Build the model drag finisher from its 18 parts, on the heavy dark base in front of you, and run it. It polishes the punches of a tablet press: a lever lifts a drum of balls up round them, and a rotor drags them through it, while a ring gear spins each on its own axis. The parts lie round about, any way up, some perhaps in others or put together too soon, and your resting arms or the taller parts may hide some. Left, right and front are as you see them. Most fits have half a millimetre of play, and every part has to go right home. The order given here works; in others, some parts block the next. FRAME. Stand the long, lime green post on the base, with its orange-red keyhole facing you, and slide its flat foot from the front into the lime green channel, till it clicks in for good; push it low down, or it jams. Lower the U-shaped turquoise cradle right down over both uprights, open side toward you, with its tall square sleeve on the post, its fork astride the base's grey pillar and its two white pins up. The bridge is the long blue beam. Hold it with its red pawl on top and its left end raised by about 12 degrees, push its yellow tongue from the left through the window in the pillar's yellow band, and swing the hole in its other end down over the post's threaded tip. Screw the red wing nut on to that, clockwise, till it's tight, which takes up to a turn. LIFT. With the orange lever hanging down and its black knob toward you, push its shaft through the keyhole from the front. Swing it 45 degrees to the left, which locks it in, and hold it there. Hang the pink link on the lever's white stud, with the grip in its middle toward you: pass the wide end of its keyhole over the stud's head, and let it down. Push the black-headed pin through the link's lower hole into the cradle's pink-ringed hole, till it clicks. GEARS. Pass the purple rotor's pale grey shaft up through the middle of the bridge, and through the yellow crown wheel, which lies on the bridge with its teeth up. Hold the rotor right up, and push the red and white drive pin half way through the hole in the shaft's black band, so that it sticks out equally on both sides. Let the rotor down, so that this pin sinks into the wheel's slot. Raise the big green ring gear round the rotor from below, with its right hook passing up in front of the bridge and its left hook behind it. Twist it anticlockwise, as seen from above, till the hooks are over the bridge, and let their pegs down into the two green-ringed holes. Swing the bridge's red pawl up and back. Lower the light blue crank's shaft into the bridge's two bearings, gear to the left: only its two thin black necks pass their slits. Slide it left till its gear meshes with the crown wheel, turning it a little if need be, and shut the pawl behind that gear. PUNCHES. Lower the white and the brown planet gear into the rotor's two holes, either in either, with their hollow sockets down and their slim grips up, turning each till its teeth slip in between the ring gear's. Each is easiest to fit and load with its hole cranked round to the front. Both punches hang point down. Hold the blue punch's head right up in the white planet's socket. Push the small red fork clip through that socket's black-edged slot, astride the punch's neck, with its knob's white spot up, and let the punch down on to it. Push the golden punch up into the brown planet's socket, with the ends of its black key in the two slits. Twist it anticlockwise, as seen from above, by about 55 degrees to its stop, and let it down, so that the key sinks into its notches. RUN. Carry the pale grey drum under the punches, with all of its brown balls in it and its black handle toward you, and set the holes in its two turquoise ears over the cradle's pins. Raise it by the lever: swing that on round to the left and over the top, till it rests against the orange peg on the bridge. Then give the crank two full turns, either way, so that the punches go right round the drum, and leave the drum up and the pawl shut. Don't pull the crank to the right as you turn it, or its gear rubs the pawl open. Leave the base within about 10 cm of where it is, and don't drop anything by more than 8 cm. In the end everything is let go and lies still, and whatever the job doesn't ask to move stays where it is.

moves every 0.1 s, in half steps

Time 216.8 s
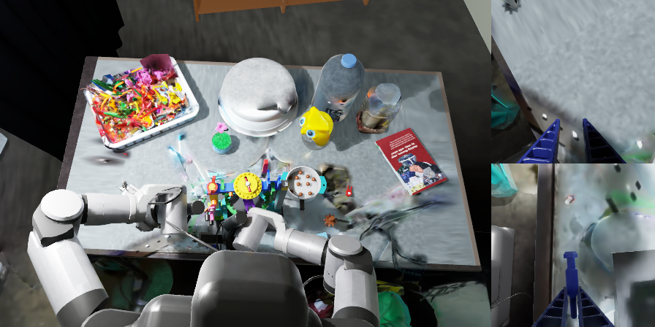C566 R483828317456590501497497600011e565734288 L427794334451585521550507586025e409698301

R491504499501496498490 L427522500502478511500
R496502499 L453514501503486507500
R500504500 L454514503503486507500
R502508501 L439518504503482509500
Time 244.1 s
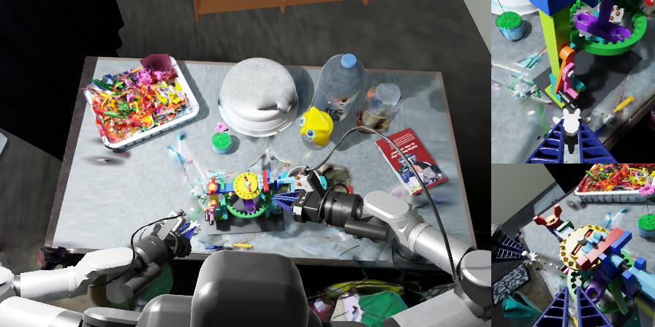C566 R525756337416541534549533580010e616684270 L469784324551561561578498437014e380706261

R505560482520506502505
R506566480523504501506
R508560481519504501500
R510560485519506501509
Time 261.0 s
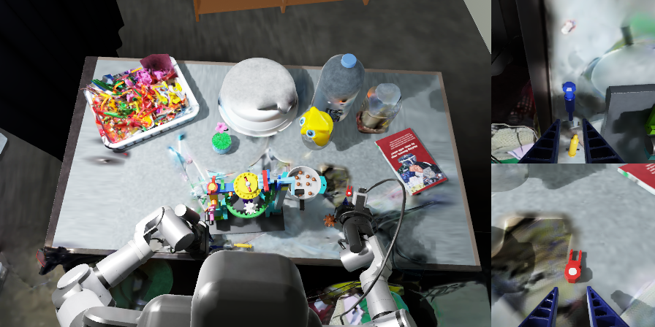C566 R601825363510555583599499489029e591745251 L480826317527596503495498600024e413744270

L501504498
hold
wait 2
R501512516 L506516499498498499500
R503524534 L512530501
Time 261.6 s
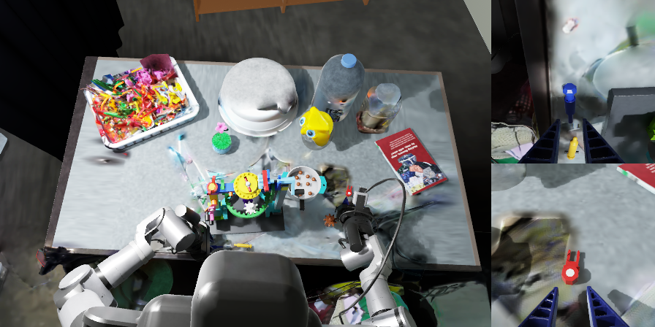C566 R602826365510555583599499489029e590745254 L481828317528596503494499600024e414744269

R499522536 L510532500
R501518530 L509526501
R501512516 L504514501
R497504508 L502506501
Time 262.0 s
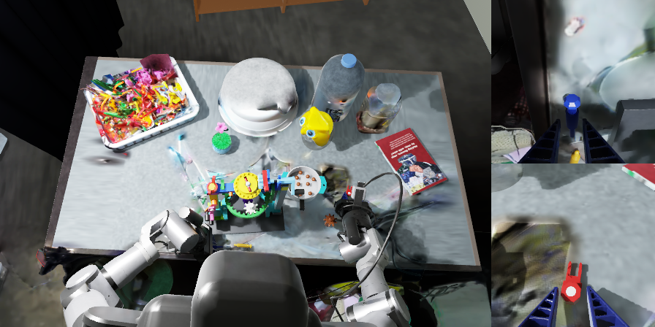C566 R602829369510555583599498489029e586744262 L482832317528596502494499600024e417746269

R496502502500500500478 L501502503502500501476
R495500504500498500478 L502500501502500501476
R498500503500498500489 L500500500500500500489
R499500502500500500491 L499500497500500500489
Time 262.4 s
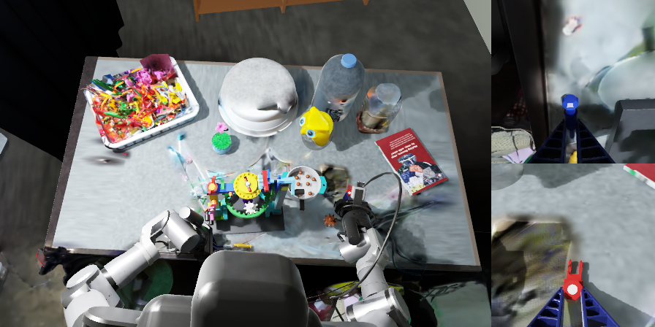C566 R602830370510555583599498490018e586744263 L483832317528596503494499600011e417746269

R497500501500500500491 L498500499500500500489
R497500501500500500491
hold
hold
R500474500 L500474500
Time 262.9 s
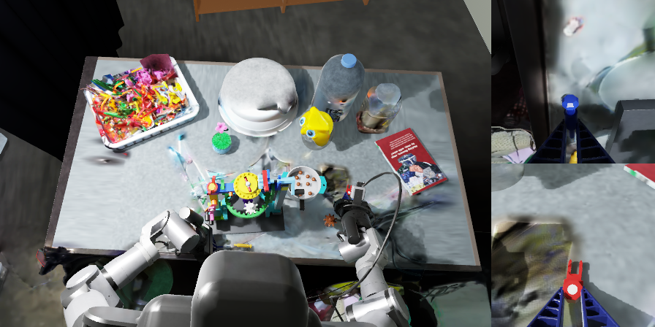C566 R602829370510556582599498489018e586744262 L482832316527596503493499600011e417746269

R500450500 L500448500
R498456503 L505456503
R494478501 L504476505
R497494498 L502492501
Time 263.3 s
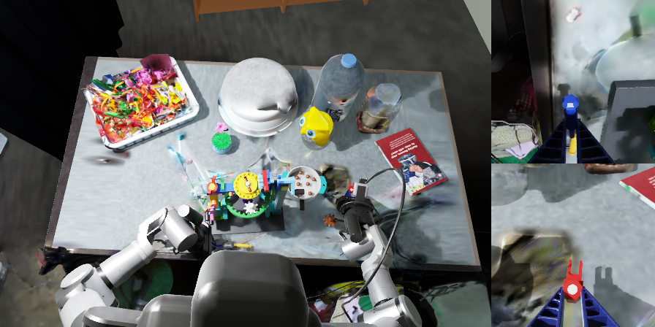C566 R602822370510555583599498490018e592742258 L482825316528596503494499600011e414744270

L502496504
L502496501
hold
hold
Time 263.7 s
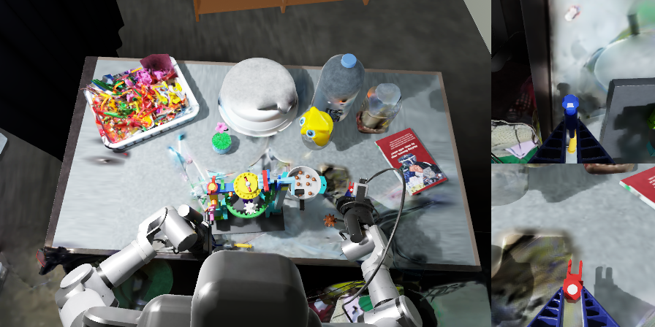C566 R602822370510555583599498490018e592742257 L482825317528596503494499600011e414744270

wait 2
R475490487501490503490 L503498502504508501490
R448480476501480503490 L502498504508518498490
R437476468499476502490 L502498504511524498490
R435478467499478502490 L501498503511522498490
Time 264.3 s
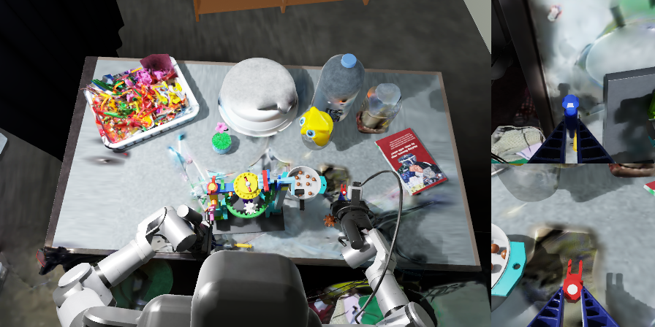C566 R592818365498555583600499502018e598739252 L483825317529596505506493600011e413743270

R436480466500478500490 L503498502512522496490
R436482463500478500490 L502498504511522498490
R437482461500480500490 L502498501513522499490
R438484460500480500490 L503498502514522497490
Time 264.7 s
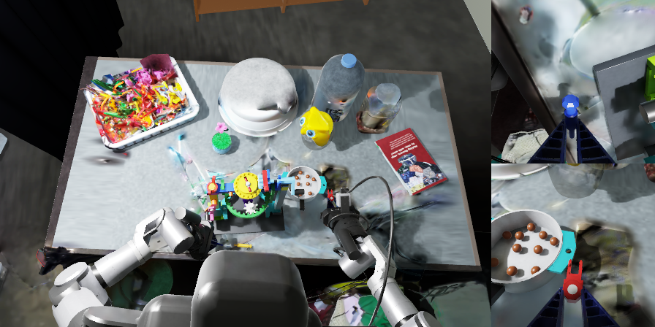C566 R580814358486555582599500517018e603736247 L483824318532594509522484596012e411742270

R439484458500480500490 L502500501514522497490
R441484459498480499490 L503500499513522499490
R438484460498480499490 L503498499514522497490
R438484460500480500490e509492480 L503498502514520497490
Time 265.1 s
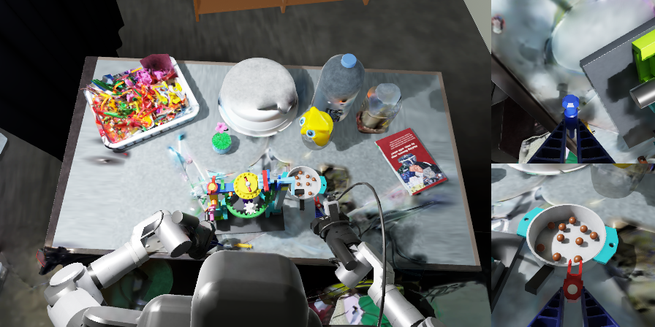C566 R567811350475556579595499531018e606733243 L484823319535593513536474590012e408741270

R439486458500480500490e508494478 L502500501514520497490
R441484459500482500490 L503498502516520499490
R440484461500482500490 L502500501516520499490
R439486458500482500490 L503500499516520499490
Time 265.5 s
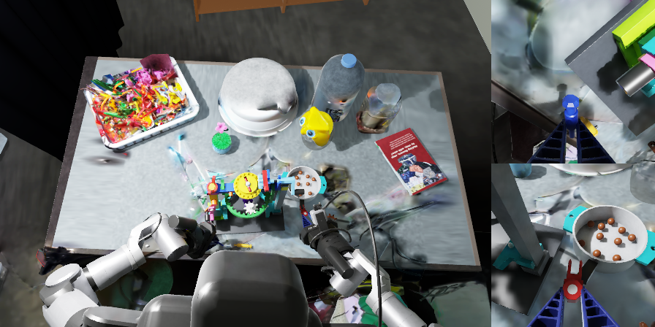C566 R555807341465556575590499543018e608731240 L484823320539590518548463580012e406740269

R441484459498482499490 L500500500516518499490
R439484458498482499490 L503498499517518500490
R438484460501482498490 L504500501517518500490
R439484458501482498490 L504500501518520498490
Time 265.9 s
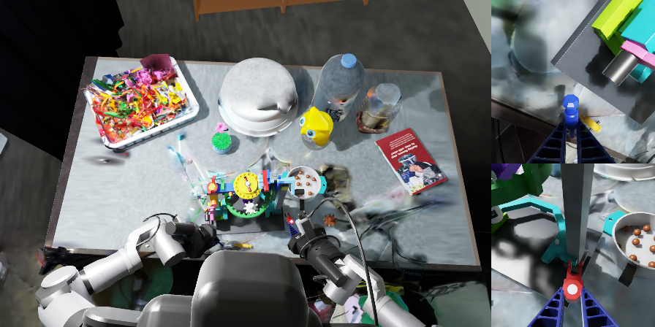C566 R543804333456556570584498554018e609730239 L485823320542587524557454568012e404739267

R442486457500482500490 L502500501518518498490
R442484457500484500490 L503500499520518499490
R442482457501484498490 L504500501522520500490
R450486463500486500490 L503502499517516500490
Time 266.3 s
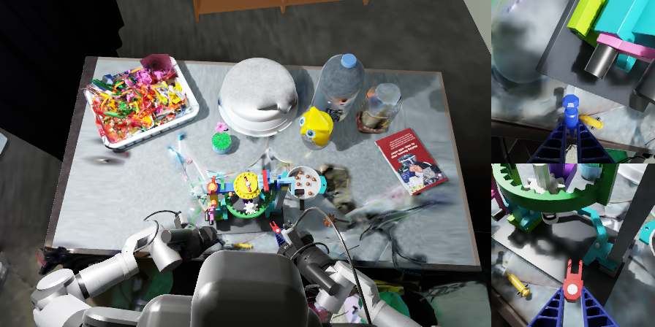C566 R531801325449556565578498563018e609729238 L485822321546583531565444552012e402738265

R470492477500492500490 L504500501522516500490
R485496487 L503500502528520502490
R490498493 L508500498529522500490
R497500498 L509500501529522500490
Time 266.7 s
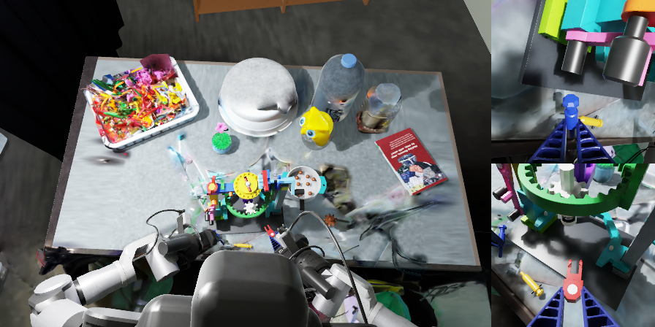C566 R528800322448556564576498564018e609730237 L487822323551576540571436530012e401739262

L509502501529522503490
L508502503529522503490
L513502502530520502490
L512502504531520504490
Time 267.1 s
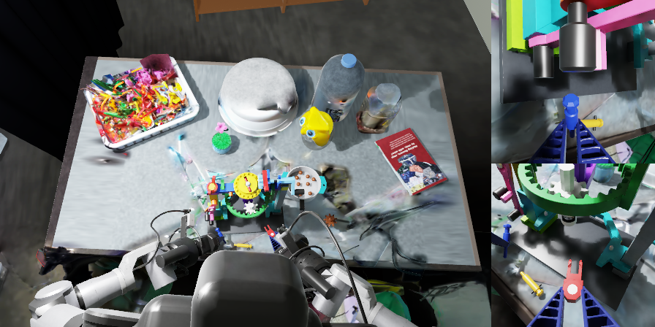C566 R528800322448556564576498565018e609730237 L489821324557567548575434503012e402740258

L515500503529518503490
L515498506531518504490
L518500505531518504490
L520498506531518504490
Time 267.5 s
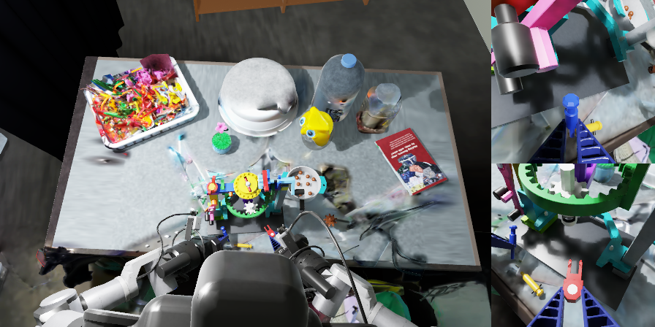C566 R528800322448556564576497565018e609730238 L493820325562556554576439477012e404743254

L522498508532518507490
L522498508532516507490
L525498510532516507490
L524498511532514510490
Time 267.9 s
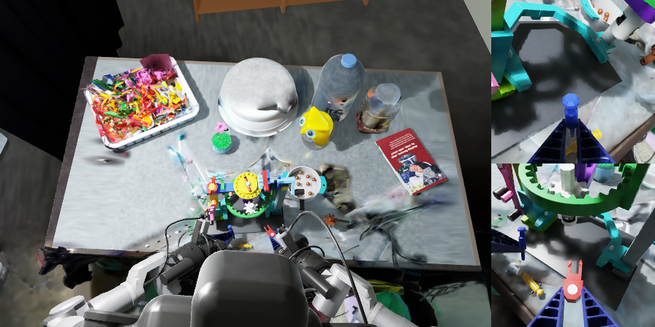C566 R528800322448556564576497565018e609730238 L498819327566546559574452454012e410747251

L526496515532514510490
L526496518531514512490
L527496524531514512490
L529494528531514512490
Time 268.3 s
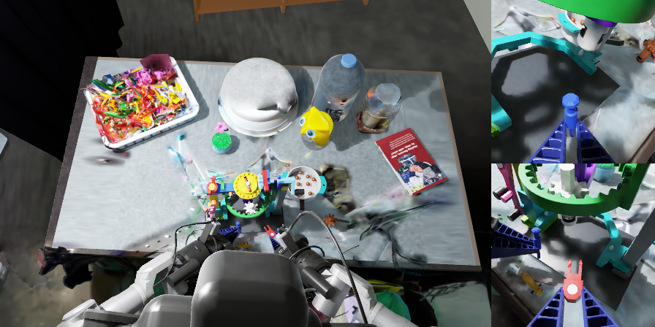C566 R528800322448556564576497565018e609730238 L504817331569538561572471437012e417751250

L527494531530514513490
L526494530526512511490
L520496524519508508490
L516498519514504507490
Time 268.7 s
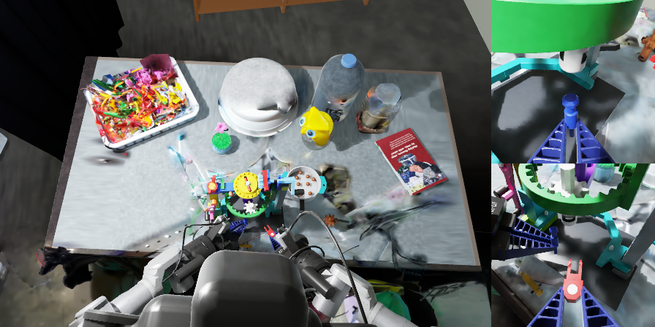C566 R528800322448556564576497565018e609730238 L509816337571533562568487428012e423753252

L514494519513504506490
L513496514509504504490
L508498513508504506490
L509500508507504505490
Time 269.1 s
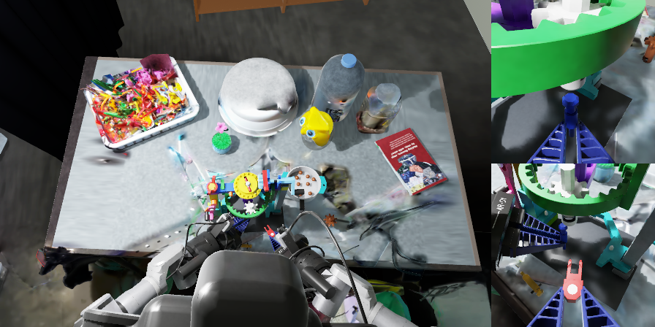C566 R528800322448556564576497565018e609730238 L511815340572531562567495426012e425754253

L509500508507502505490
L507498507506502502490
L507498507506502502490
L505500506505502503490
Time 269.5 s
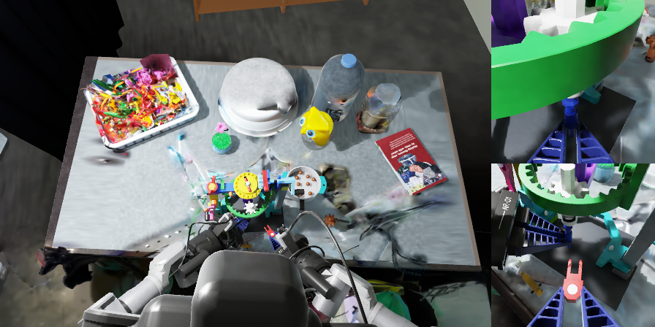C566 R528800322448556564576497565018e609730238 L512815341572530563566499425012e427754254

L505500503
hold
hold
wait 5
L501496498502504501490
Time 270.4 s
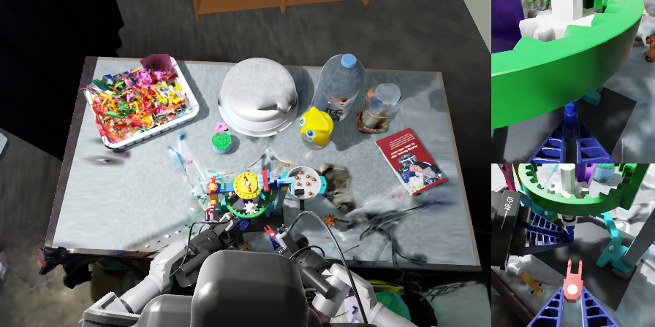C566 R528800322448556564576497565018e609730238 L513815341572530562565500424012e428754255

L501492498502506501490
L500490500
L500488500
L500488500
